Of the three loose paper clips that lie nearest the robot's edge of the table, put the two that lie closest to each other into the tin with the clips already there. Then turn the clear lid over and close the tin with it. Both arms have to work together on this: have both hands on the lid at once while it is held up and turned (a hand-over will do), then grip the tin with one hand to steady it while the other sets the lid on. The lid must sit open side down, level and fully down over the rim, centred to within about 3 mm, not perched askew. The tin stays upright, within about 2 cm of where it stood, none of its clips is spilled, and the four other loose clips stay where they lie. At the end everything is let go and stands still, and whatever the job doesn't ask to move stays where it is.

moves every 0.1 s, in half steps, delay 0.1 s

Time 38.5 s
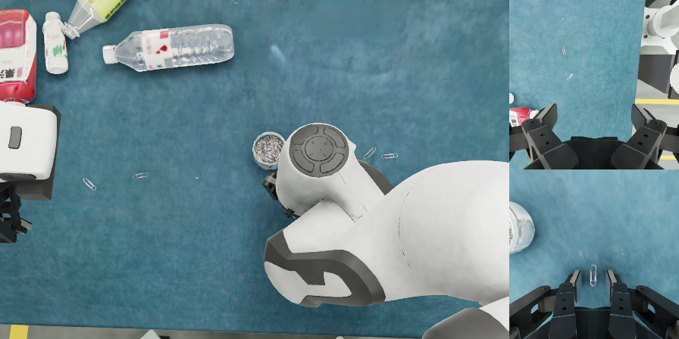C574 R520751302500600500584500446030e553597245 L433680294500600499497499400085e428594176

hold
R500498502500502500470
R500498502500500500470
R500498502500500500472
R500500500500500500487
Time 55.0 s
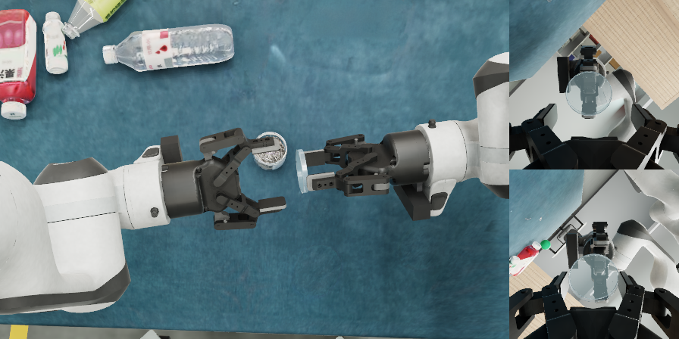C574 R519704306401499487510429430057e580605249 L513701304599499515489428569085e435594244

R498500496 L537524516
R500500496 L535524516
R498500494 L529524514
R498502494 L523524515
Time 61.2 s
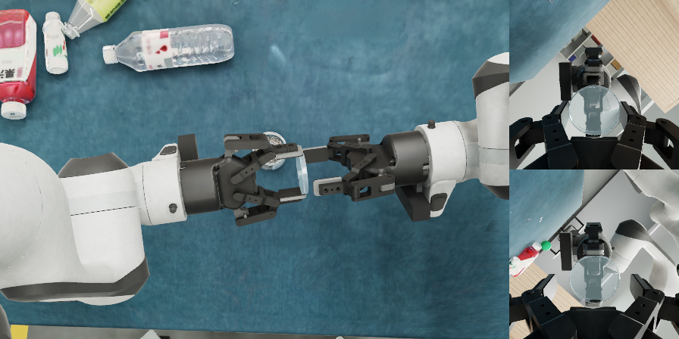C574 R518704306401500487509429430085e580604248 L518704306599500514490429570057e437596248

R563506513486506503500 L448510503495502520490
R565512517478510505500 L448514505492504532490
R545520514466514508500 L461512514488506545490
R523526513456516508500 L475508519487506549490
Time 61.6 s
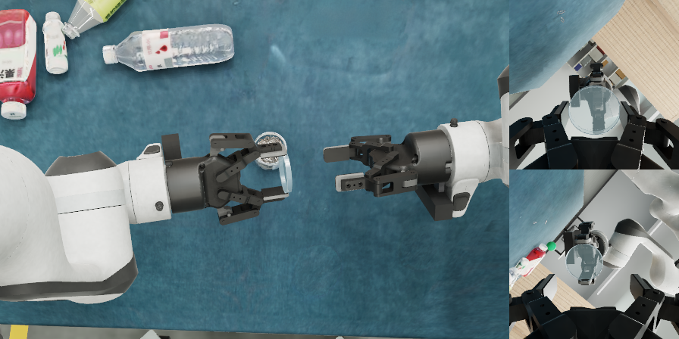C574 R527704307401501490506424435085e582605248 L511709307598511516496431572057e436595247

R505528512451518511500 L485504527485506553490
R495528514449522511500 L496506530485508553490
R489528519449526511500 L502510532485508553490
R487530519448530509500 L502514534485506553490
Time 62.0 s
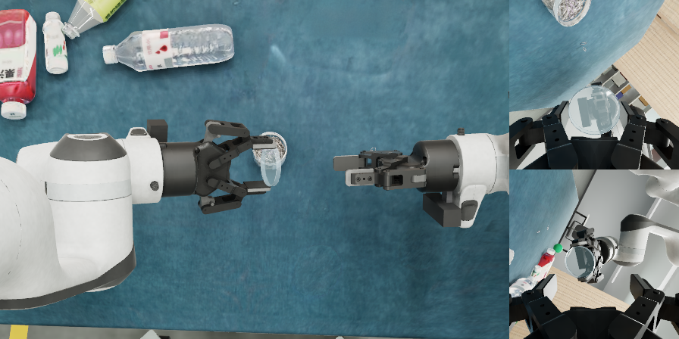C574 R530708308400497496505411455085e586608249 L507714311592537513514437577057e436592239

R487532517448530509500 L500518536485504553490
R489532517446530507500 L498520538485504553490
R489534517446530507500 L498520540487504553490
R491534517446530507500 L498522544487502553490
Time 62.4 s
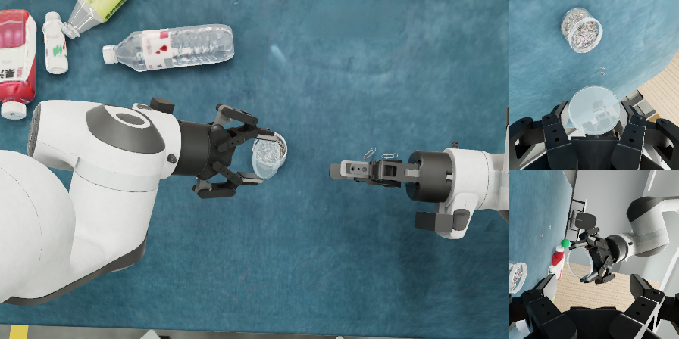C574 R529713310401494508504402480085e587609251 L505718316578562507532450581057e439591238

R491534515446530505500 L498526546487502553490
R491536515446528505500 L501532550487500553490
R489536513446528505500 L503536552487500551490
R489536513446528505500 L503538554487500551490
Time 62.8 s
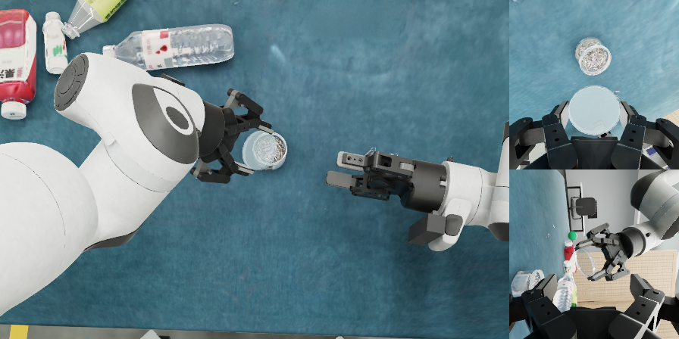C574 R528717311402496521505400506085e587610251 L503722320558581501545467583057e441592239

R487536513446528505500 L499540556487500551490
R487536513446528503500 L497538558489498553490
R485534511446528503500 L497538560489498553490
R483534511446526503500 L499536556487498553490
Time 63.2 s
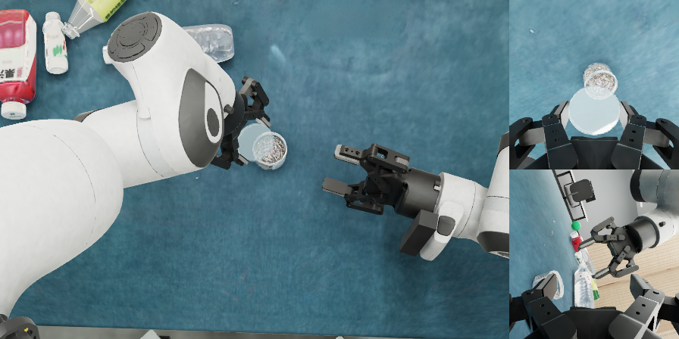C574 R528722313405500532511406531085e587610251 L501727325535594494552486584057e445596245

R482530509446526503500 L502524546490498537490
R482528509444526501500e456472492 L504512538495498522490
R480524507444526501500e451468491 L504504528499498512490
R480522505446524501500 L499498518500498508490
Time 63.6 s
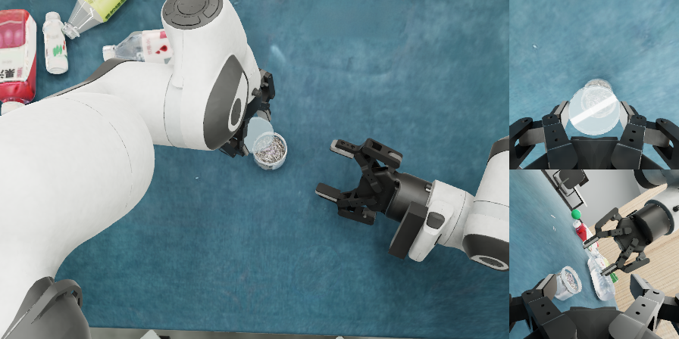C574 R527728316409507542518418554085e585609252 L501732329519598489554499584057e449600251

R482522503446524499500 L497492514500498508490
R486522503446524499500 L499490514500498506490
R486522503446526499500 L503490512
R484520503446526501500 L504494508
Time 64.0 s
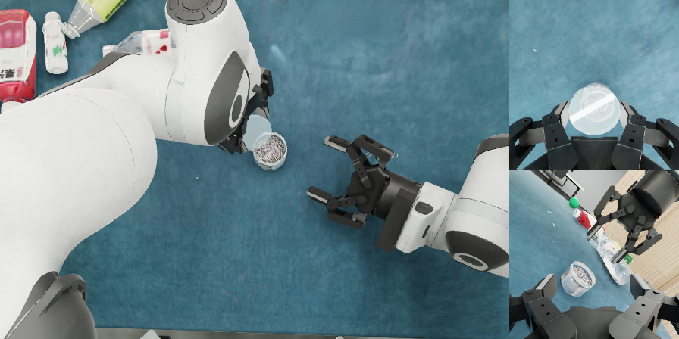C574 R525732318413517547526436572085e580607252 L501732331517598489553500585057e450600251

R480520501444526501500 L502498504
R480522501444524501500
R480522501444524501500 L498504500
R480520501446524499500 L498504500
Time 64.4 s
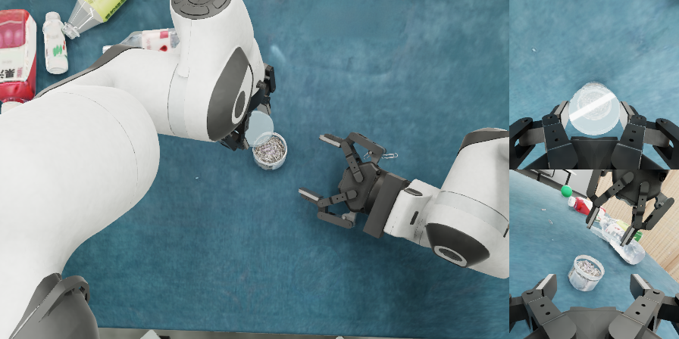C574 R522736319418529549535458584085e575605251 L501731331516598490553500585057e450600251

R480518501450524499500
R482516503456522498500
R484514503462520500500
R488512505464520500500
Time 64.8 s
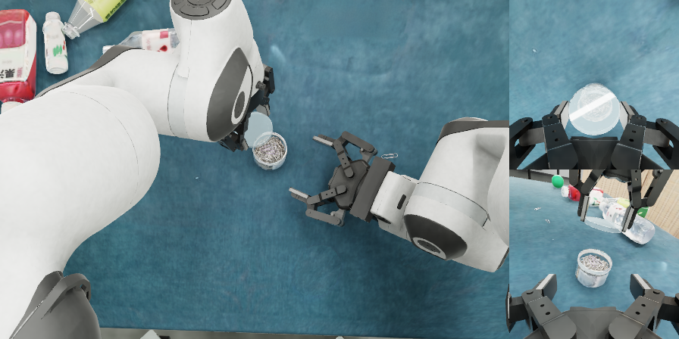C574 R520740320421540548543480588085e571603251 L501731331516598489553501585057e450600251

R488514505466520500500
R488514505466518498500
R490510503472516498500
R492506502482512497500
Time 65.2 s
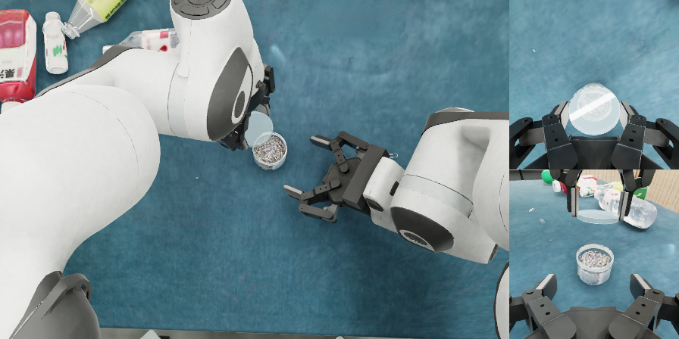C574 R518742321424546546549496587085e569603251 L501731331516598489553501585057e450600251

R494502500490508497500
R498500498494506496500
R498500496496506496500
R498500496498506496500
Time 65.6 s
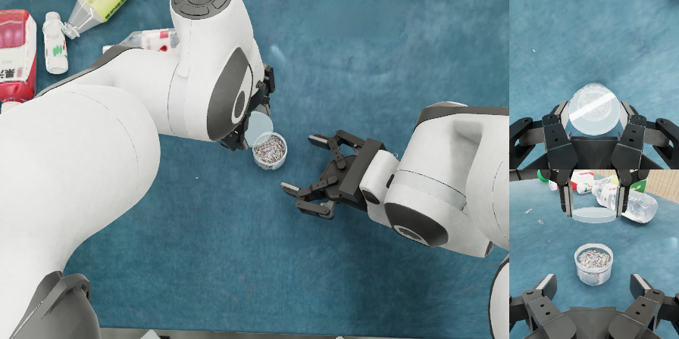C574 R518742322425548545551500586085e568603252 L501731331516598489553501585057e450600251

R496498494
R496498494
R500498492
R502498492
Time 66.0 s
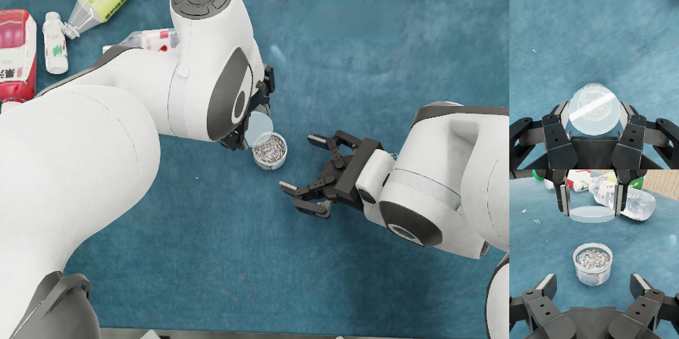C574 R517743322426550546553501585085e568603251 L501731331516598489553501585057e450600251

R504498494
R504500496
hold
hold
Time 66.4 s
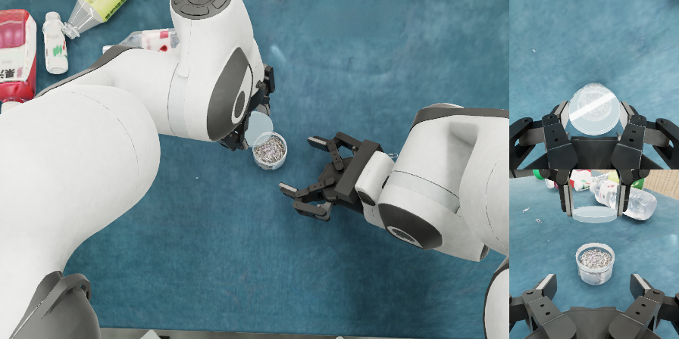C574 R517742321427550546553500585085e567602251 L501731331516598489553501585057e450600251

hold
hold
R487512513 L508510496
R475520521 L514518493
R471522522 L514520491
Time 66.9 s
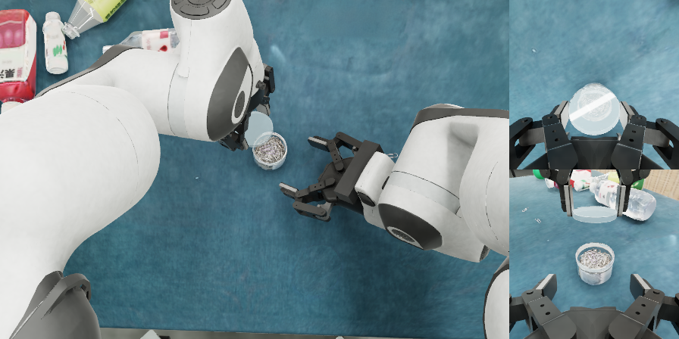C574 R517742321427550546553499585085e567602251 L501731331516598489553501585057e451601252

R463530526 L516522491
R461536528 L514522493
R464538530 L512520493
R467538528 L512518493
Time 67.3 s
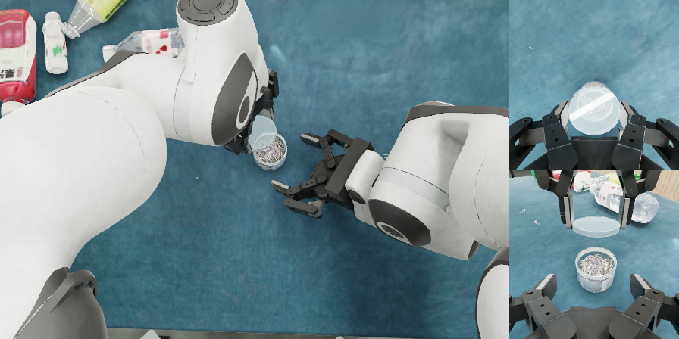C574 R514743323427550547553499585085e566603252 L503734330516598489554501584057e451601252

R471536528498498502491 L512516493
R475534525498500502491 L512516493
R475532525498500500492 L512516493
R475530523 L514516493
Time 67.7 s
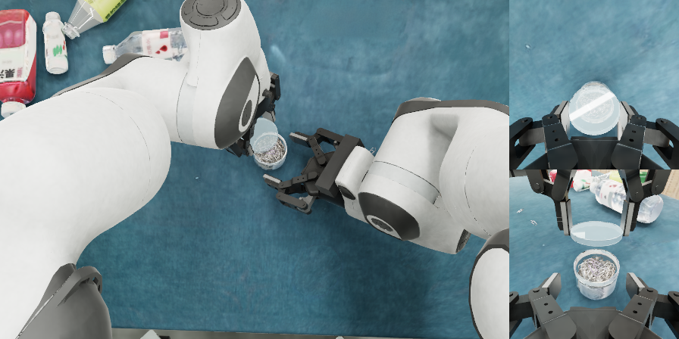C574 R511745325427549547553499585076e566606256 L503735330516598489554501584057e452602253

R475528521 L514514493
R481524519 L512512493
R485522517 L510508493
R489520515 L510506495
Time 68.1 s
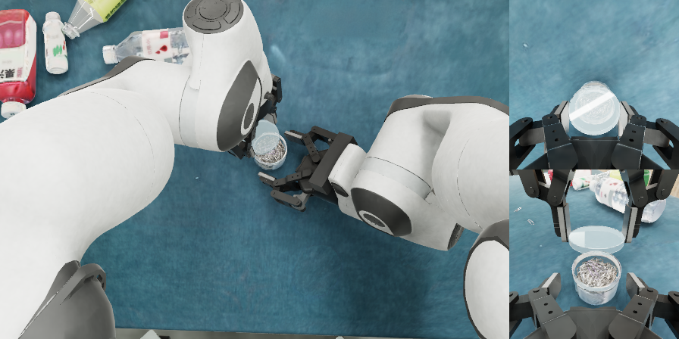C574 R509747326427550546553499585076e566607257 L504737330516598489554501584057e452603254

R491520513 L510504495
R491520513 L510504495
R491520513 L508504496
R491518511 L506504496
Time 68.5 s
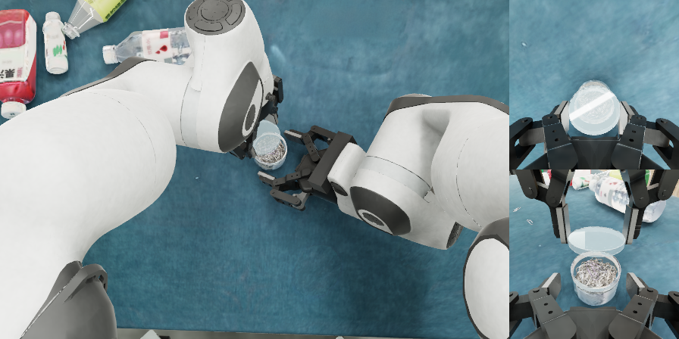C574 R509747326427550546553499585076e566608258 L505737330516598489554500584057e453603254

R492514508 L502504496
R496508504
L494500500
L494498500
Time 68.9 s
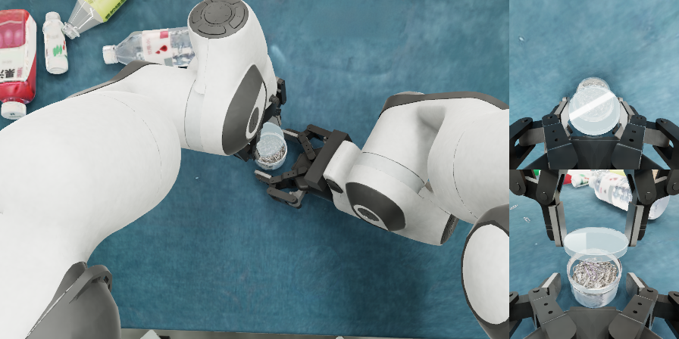C574 R507750328427550546553500585076e566610260 L506737329516598489553500585057e453603254

R502494500 L496498500
R502492498
R502492498
R502494498
R502494498
R502494498
R502494498
R502494498
R502494496
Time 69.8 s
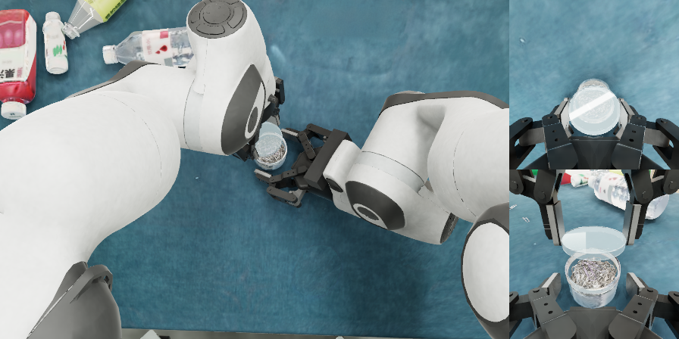C574 R507750328427550546553500585076e566610261 L505738329516598489553500585057e453603254

R502496494
R500498494
R500500494
R500500496
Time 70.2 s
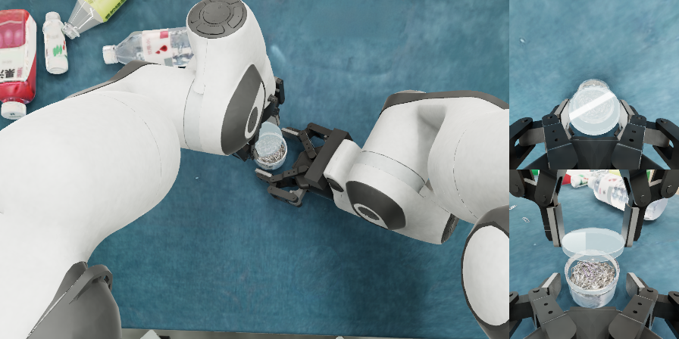C574 R508749328427550546553499585076e566610260 L505738329516598489553500585057e453603254

hold
hold
hold
hold
R500500502500500502460 L502502496
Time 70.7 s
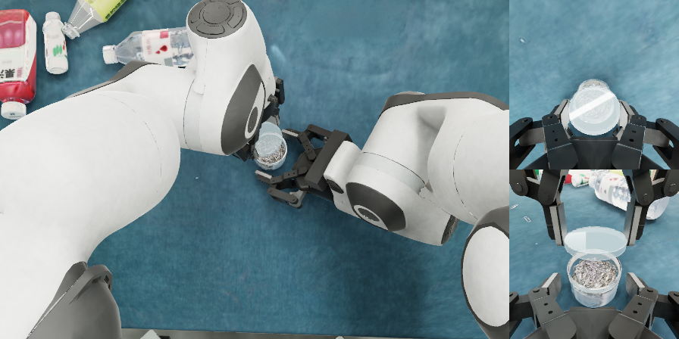C574 R508749327427550546553500585076e566610260 L505738329516598489553500585057e453603254

R500500502500500502460 L504508496
R500500502500500502460 L506510496
R500500502498500502460 L506514496
R500500500498500502460 L508516498
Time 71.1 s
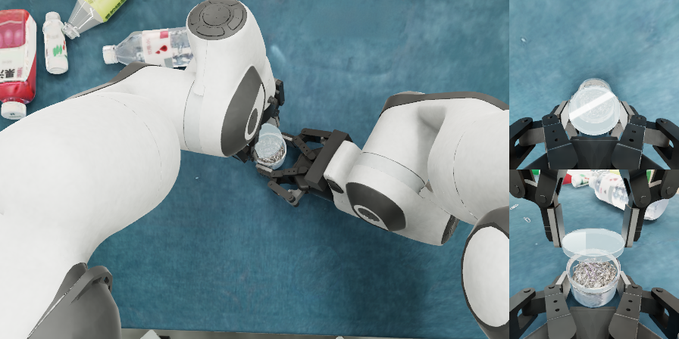C574 R508749328427550546553500585053e566610260 L505738329516598489553501585057e453603254

R500500500498500502460 L508514500
R500500500500500502460 L506512502
L506510504
L506510504
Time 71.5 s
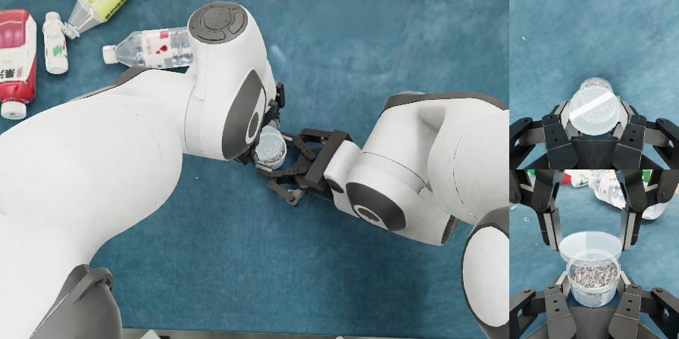C574 R508749328427550546553500585053e566610260 L505738328516598489553501585057e453603254

L506510504
L506510504
L506510504
L506510504
L504510504
L504506504
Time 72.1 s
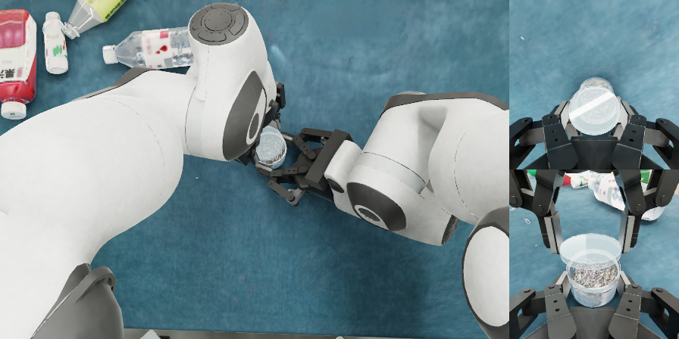C574 R508749328427550546553500585053e566610260 L506739328516598490553500585057e454603254

L504504504
L504500504
L504498506
L502496506
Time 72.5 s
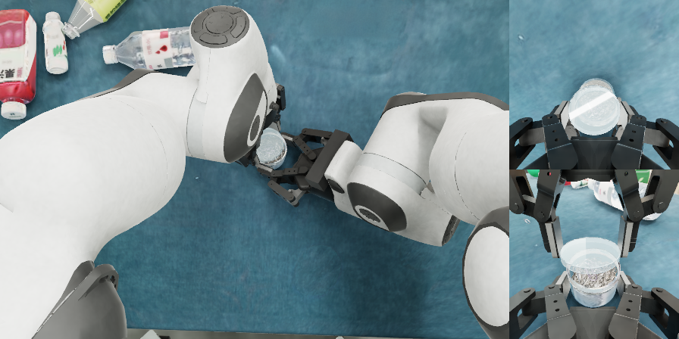C574 R508749328426550546553500585053e566610260 L506740328516598490553500585057e454604254

L502498504
hold
hold
hold
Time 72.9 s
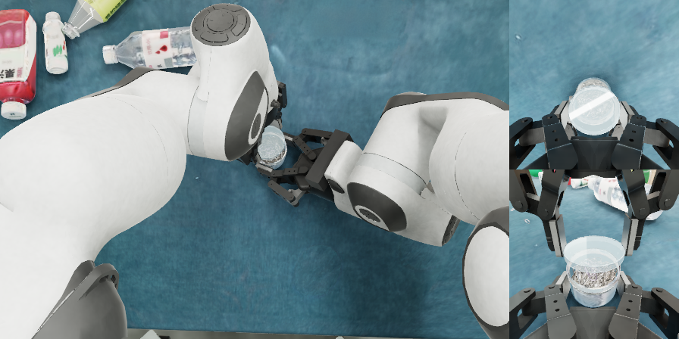C574 R508749328426550546553500585053e566610260 L506740328516598490553500585057e454604255

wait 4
L498500498
L498502496500502500490
L498506496
L498510496
L498512498
L498514498
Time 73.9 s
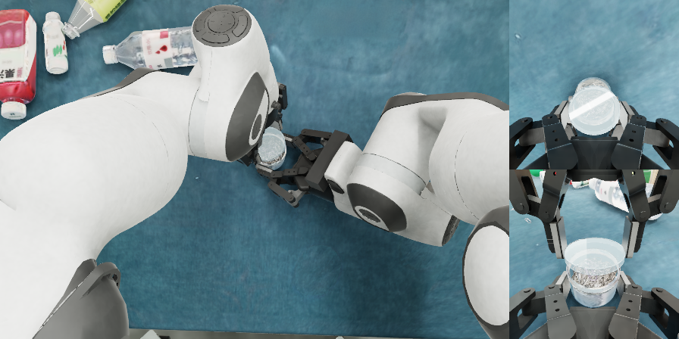C574 R507749327426550546553500585053e567610260 L506740328516598489553500585057e454604255

L498510500
L498506502
L500504504
L500502504
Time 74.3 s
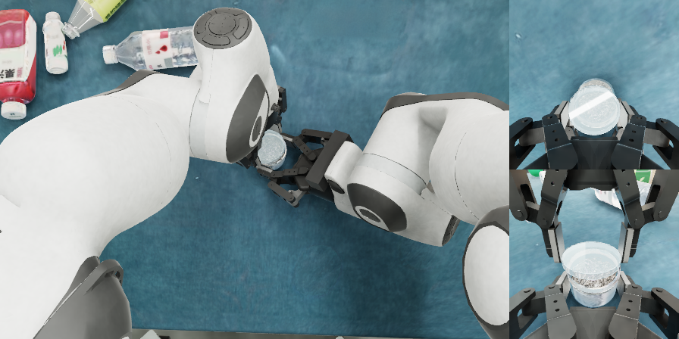C574 R508749327426550546553500585053e567610260 L506742327516598489553501585057e455605255

L500502504
hold
hold
hold
hold
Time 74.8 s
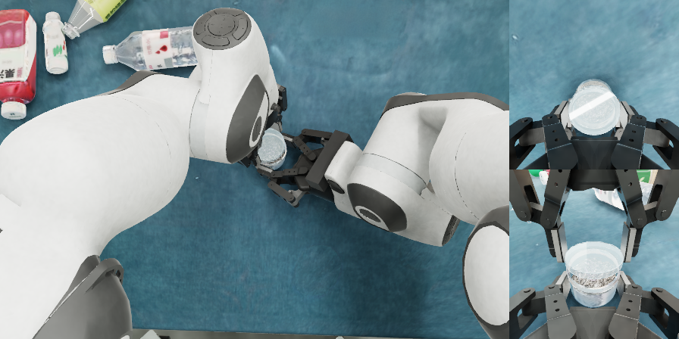C574 R508749327426550546553500585053e567610260 L506742328516598490553500585057e455605256

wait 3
L502500498
L504500496
L508500494
L510502491
L510502491
L508502492
